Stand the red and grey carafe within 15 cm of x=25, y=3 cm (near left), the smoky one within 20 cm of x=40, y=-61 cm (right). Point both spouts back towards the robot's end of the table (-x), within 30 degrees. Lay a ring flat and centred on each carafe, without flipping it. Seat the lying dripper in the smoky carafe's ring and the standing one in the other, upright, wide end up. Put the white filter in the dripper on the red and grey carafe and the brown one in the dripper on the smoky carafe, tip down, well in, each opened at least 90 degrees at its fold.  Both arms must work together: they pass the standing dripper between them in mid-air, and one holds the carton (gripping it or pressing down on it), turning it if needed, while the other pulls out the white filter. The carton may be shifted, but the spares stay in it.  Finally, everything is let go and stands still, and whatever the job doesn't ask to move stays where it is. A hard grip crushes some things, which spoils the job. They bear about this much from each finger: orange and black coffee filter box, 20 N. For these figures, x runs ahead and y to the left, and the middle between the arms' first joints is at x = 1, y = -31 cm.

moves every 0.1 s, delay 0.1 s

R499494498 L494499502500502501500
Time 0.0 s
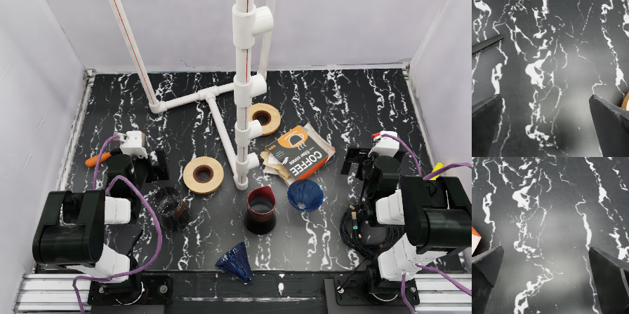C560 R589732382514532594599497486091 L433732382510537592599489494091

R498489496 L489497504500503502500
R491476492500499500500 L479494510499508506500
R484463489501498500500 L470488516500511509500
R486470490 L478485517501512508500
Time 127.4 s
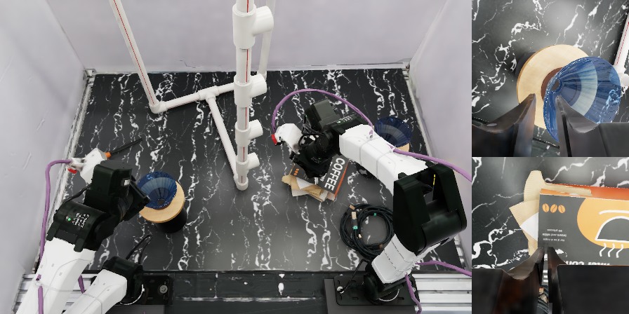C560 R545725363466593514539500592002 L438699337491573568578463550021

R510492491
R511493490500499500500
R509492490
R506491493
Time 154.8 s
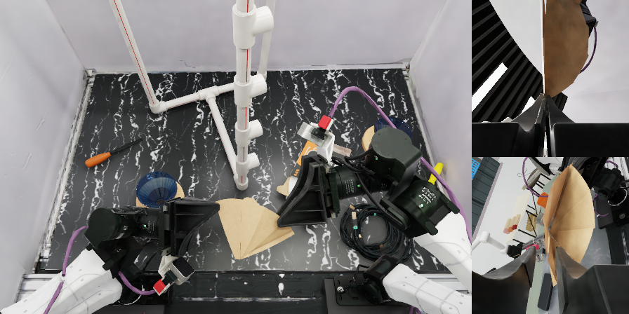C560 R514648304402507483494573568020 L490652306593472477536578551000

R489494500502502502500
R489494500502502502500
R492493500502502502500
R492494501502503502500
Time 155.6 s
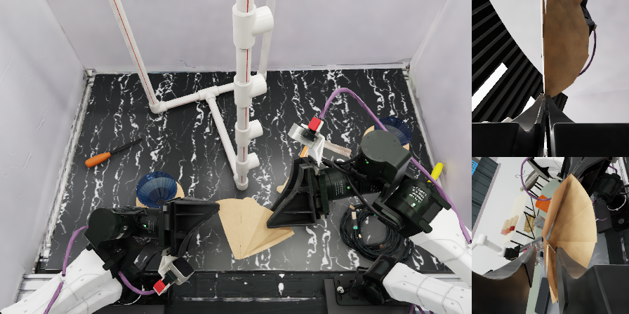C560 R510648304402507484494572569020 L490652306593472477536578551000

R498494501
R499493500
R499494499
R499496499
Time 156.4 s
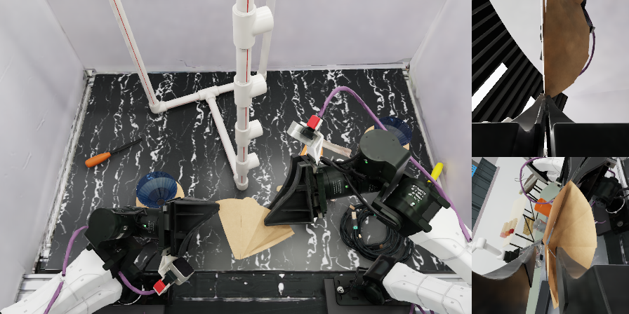C560 R509647304401507486495572570013 L490652306593472477536578551000

R500499500501499501488
R500500500
hold
hold
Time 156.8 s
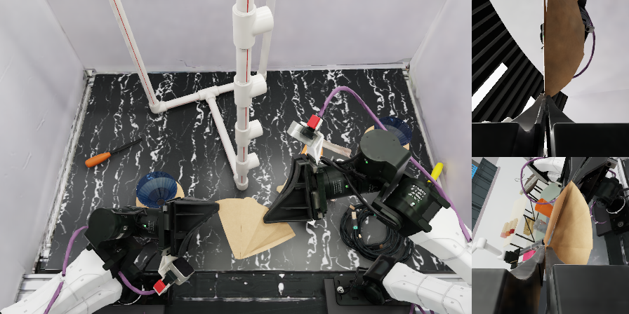C560 R509647304401506485495572569000 L490652306593472477536578551000

hold
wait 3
R500501501501498503500
R500502501502495505500
R501503502504491510500 L500502501
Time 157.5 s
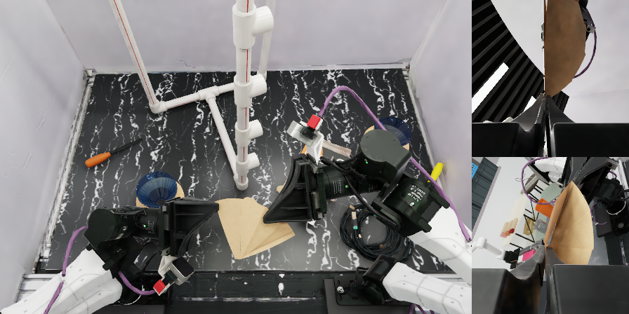C560 R509647304401504484491570570000 L490652306593471477537578551000

R501505503504488514500 L501503501
R501505503504487514500 L501502501
R501502502504488513500
R501499500503491509500
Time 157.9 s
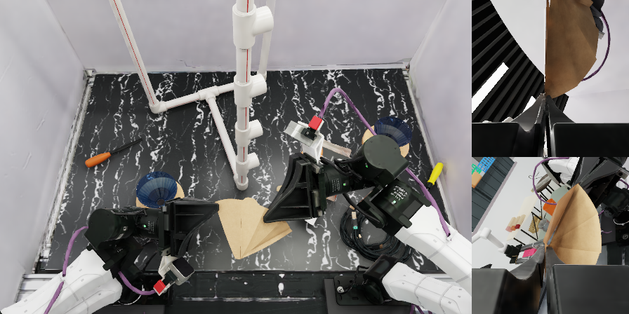C560 R509648305404494474477566572000 L490652306593471477536578551000

R501499499501495505500
L501501501499500501518
L501502501499500501518
L501502501499500501516
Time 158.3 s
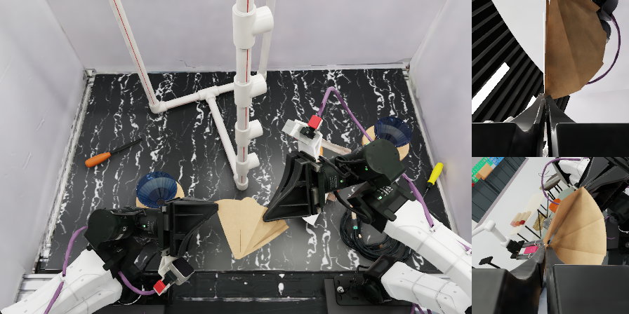C560 R509647305406488468467560573000 L490652306593472478536578551016

R500504501497500498500
R500505502496501497500
R500505502496501497500
R500505502497501497500
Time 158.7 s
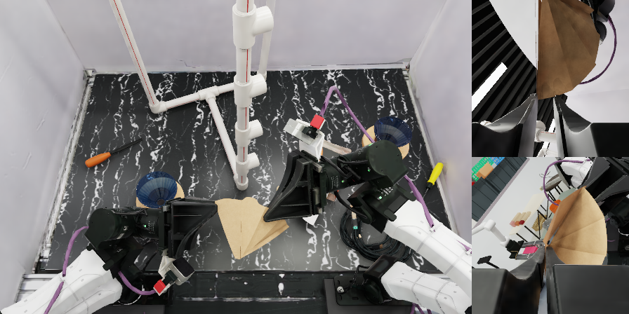C560 R509647304406488468467560573000 L490653306593472478536578551017

R500505501497501498500 L496500500
R500505501497501498500 L493501501
R499504501 L486502502
R499502502 L479504502
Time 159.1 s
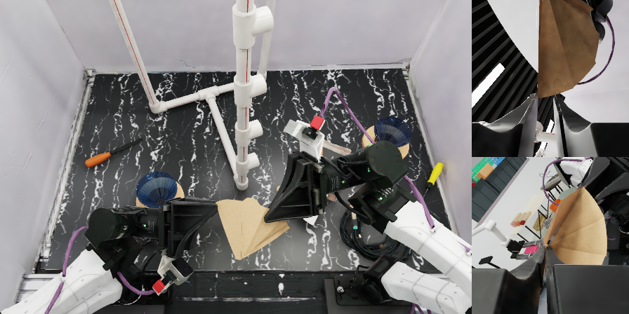C560 R510648304406488468468562572000 L489654307594473479534580549017

R501501503 L478502499503501498500
R503500503 L481499493504503497500
R507502507501502499500 L488495489505504497500
R510503510502504499500 L493496490504504498500
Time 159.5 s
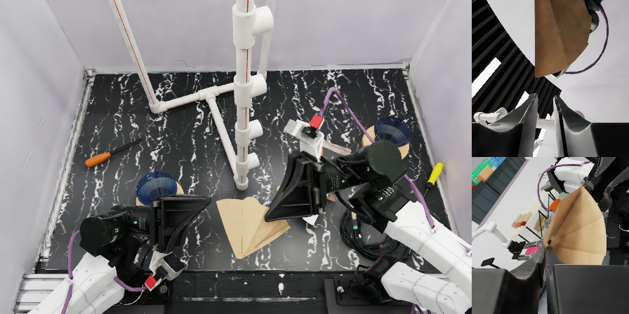C560 R510648306405489470470564571000 L484655310594472480534580549017

R514505517503508497500 L496496491504502498500
R515508521504511496500 L497498495503501499500
R515511528506515494500 L498500498
R514512532507518492500 L498500498
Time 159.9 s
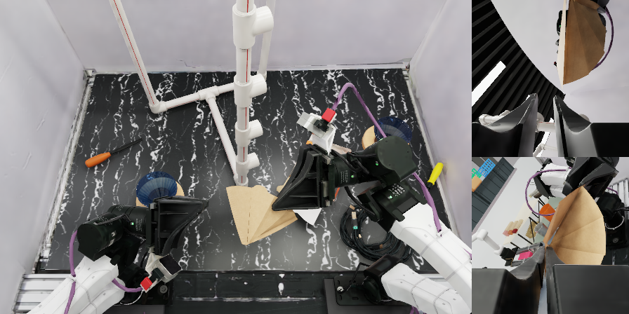C560 R514650312402492480479564574000 L483655308593472477536579549017

R514511534508520490500
R515507535510521490500
R517506536511522489500
R518508536511522487500
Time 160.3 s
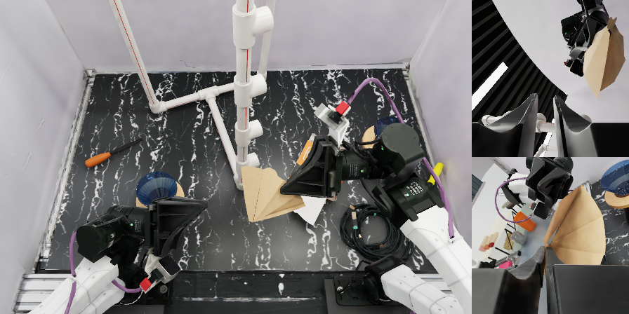C560 R519654322400501500501563578000 L483655307593472477536578550017

R520508535511522486500
R522508534511521484500
R525508534511521483500
R527508535510520482500
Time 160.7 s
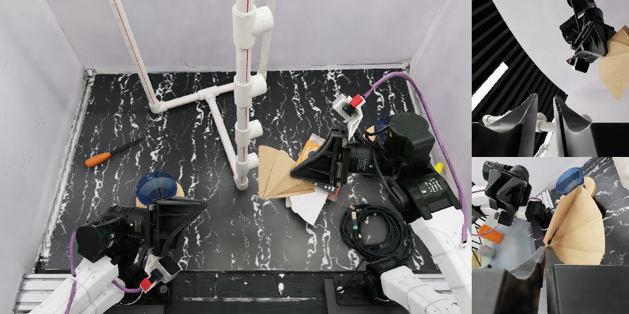C560 R526656333404515526529554579000 L483655307593472477536578551017

R529506534510520482500
R531506533510519481500
R533505532509518480500
R535503532509518479500
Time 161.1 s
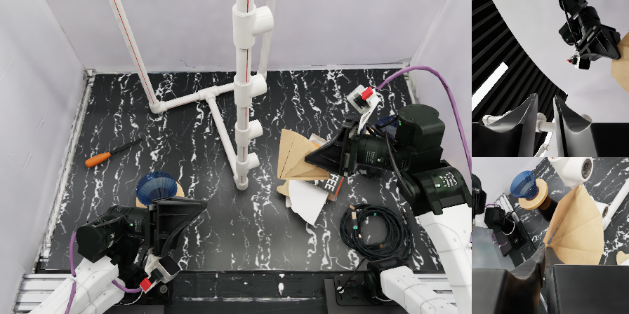C560 R535659342416529546554544572000 L483655307593472477536578551017

R537500532509517479500
R538499531509517479500
R540498530509516478500
R541497530509516478500
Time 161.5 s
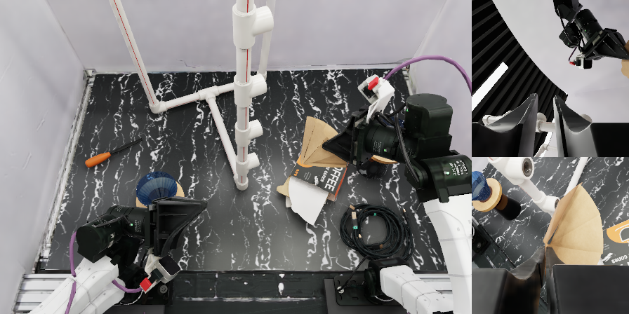C560 R546662351433542561574529561000 L483655307593472477536578551017

R543497531508516477500
R544496531508516477500
R532494523507511482500
R533493523507511482500
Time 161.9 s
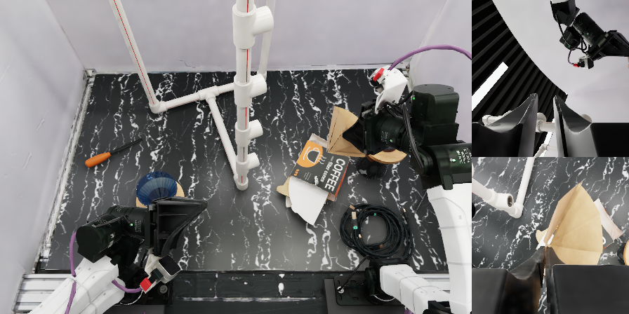C560 R558664359453552572587512548000 L483655307593472477536578550017

R535492524507511482500
R530490522507509485500
R533491525506510484500
R536493525506510482500
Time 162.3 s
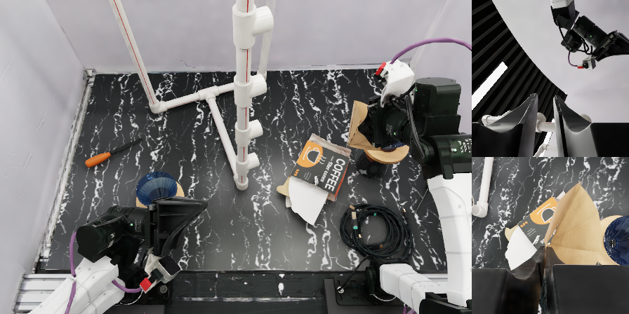C560 R566666363469557576592499539000 L483655307593472477536579550017

R529490522506508485500
R532493524506509484500
R531492524506509484500
R532492525506509484500
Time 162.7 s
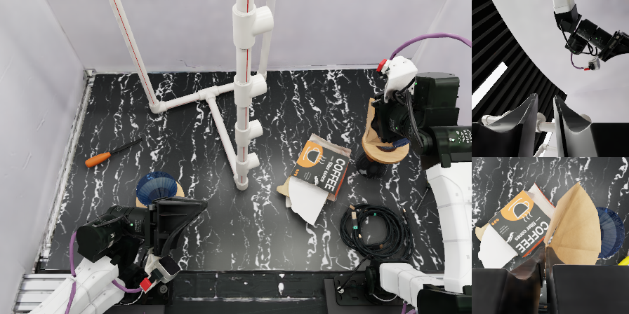C560 R575669367484562577595487530000 L483655307593472477536579550017

R529491525506508486500
R525488524507506488500
R520485522508505489500
R516484521509504491500
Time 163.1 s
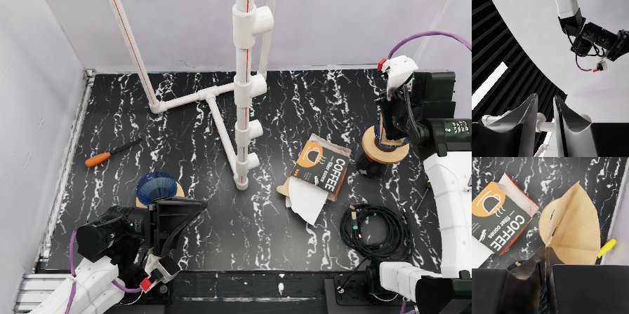C560 R582672370497565576595478523000 L483655307593472477536578550017

R514484520509503492500
R511484519509502493500
R510486519508502494500
R510488519507502494500
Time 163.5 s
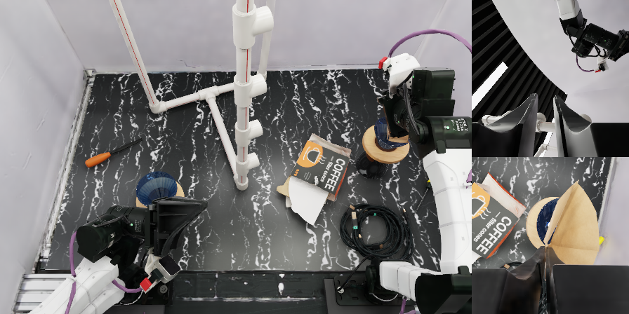C560 R586671372503564576594472520000 L483655307593472477536578550017

R510490519506502495500
R509489518506501495500
R506488516507500496500
R504486514508499497500
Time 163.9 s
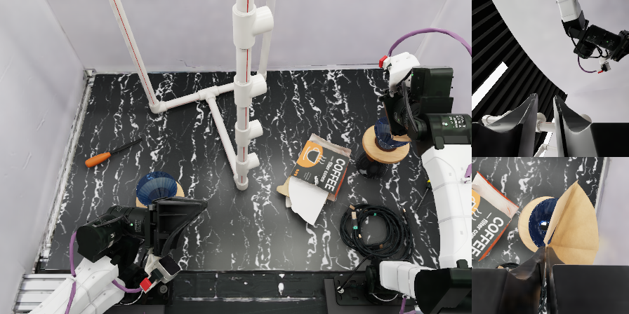C560 R588673373507565575594469518000 L483655307593472477536578550017

R502485514508499498500
R502486513507499498500
R501487512507499498500
R501487511506499498500
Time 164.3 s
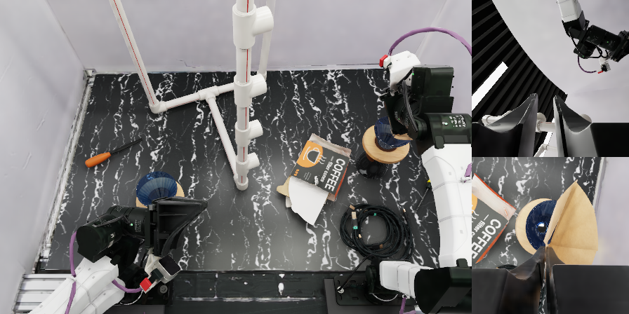C560 R588672374507563577593468518000 L483655307593472477536578550017

R501489509505499499500
R500492506503500499500
R500494504
R500495502
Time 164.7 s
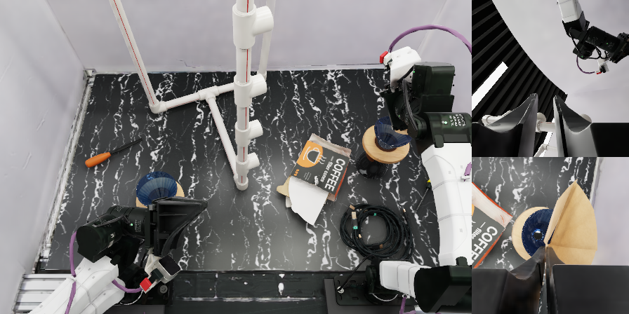C560 R588670377508560579593466517000 L483655307593472477536578550017

R499497500
hold
R499501499
R499501499
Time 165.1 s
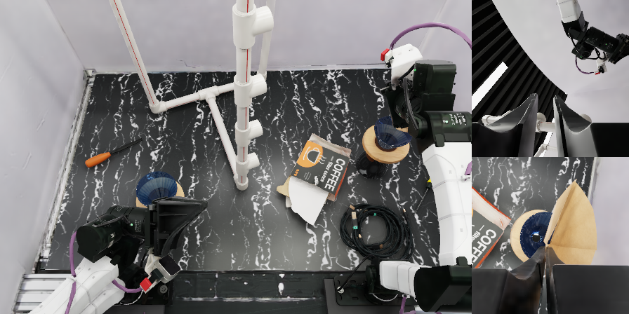C560 R589669377508559580593466516000 L483655307593472477536578550017

R499501499
R499501499
R499502498
R499502498
R500502498
R500502498
R500502498
R500502499
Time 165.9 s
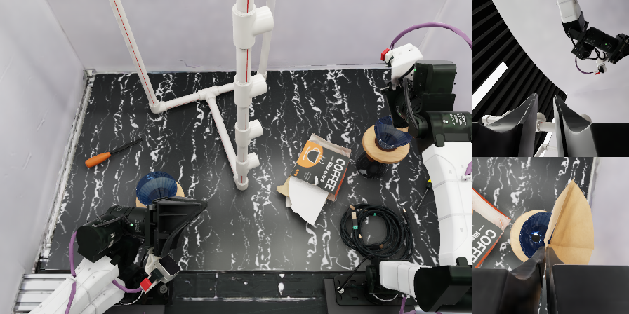C560 R589669377508559580593466516000 L483655307593472477536578550017

R500502499
R500502499
R499502499
R500502499
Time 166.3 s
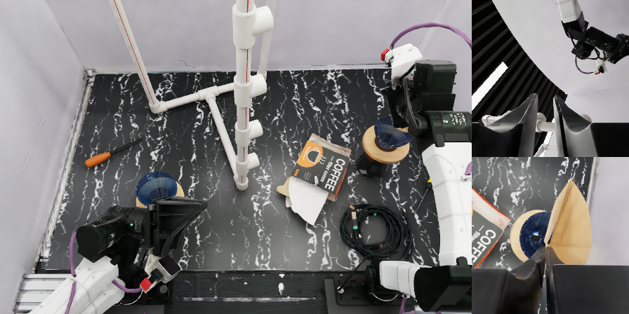C560 R589669377508559580593466516000 L483655307593472477536578550017

R500502499
R501505498500500502500
R502508497500500504500
R505517496501500508500
R507525494503500511500
R506527495504500512500
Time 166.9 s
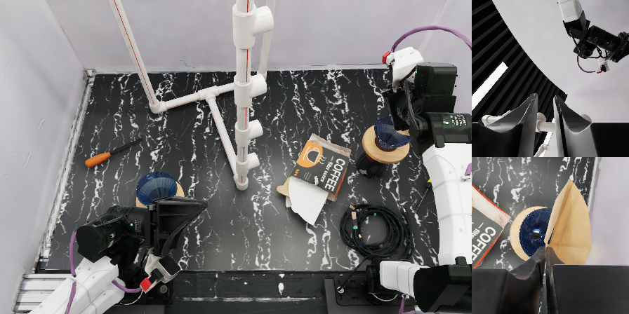C560 R591674375508562578594469515000 L483655307593472477536578550017

R502523499506499512500
R496516505507498508500
R494514507507497505500
R491511507506495500500
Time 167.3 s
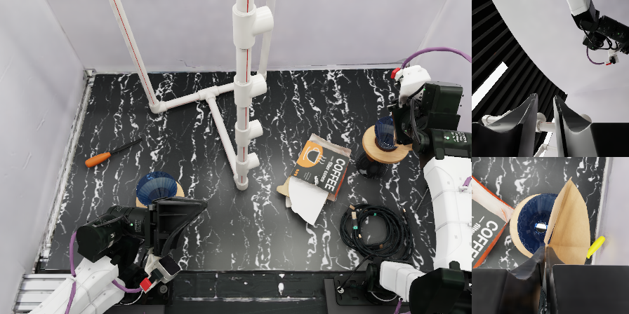C560 R593682373504562578596476514000 L483655307593472477536578550017

R490508506505494497500
R488506505503492494500
R488505504502491491500
R489506503501490489500
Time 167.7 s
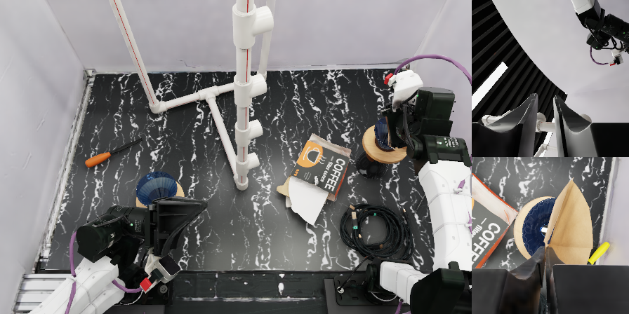C560 R590685374502561579594473519000 L483655307593472477536578550017

R491508503500490488500
R492510503499490488500
R492512502499490488500
R493514502498491490500
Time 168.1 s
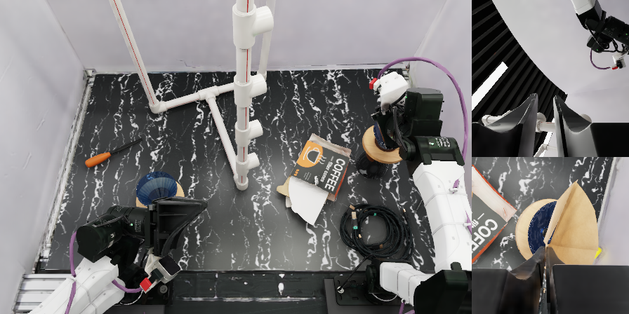C560 R587686375502562579589463527000 L483655307593472477536578550017

R494515502498491491500
R495514502498493493500
R495516502497493495500
R495518502497494495500
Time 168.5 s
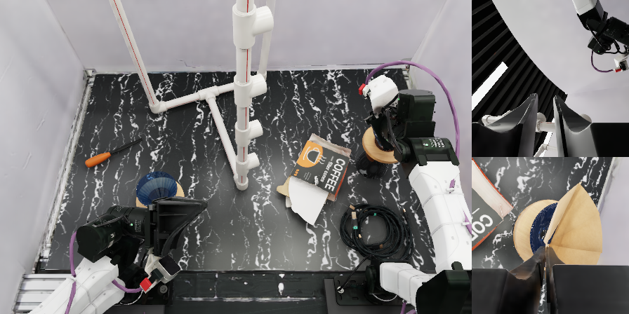C560 R586687375502562579585457532000 L483655307593472477536578550017

R495518502497495497500
R495518502497495497500
R496518501496496498500
R496517500496497499500
